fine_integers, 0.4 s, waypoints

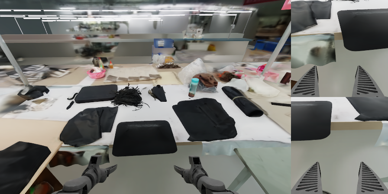R 435 -224 -48, 65 0 -76, 1 -100 1, 119. L 441 273 -39, 67 -3 -74, -6 -100 -1, 119. Base. Head 0 33. Camera 51 24 724, 84 0 -54, 0 -100 0
43535,-22433,-4754,29432,154,10905,11883,44115,27275,-3945,29216,-939,11200,11896,0,0,0,0,5744

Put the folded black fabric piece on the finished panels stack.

45373,-22339,7114,28407,1229,14274,11883,46383,31896,7983,26793,-3340,13615,11964,-1,0,0,0,5743
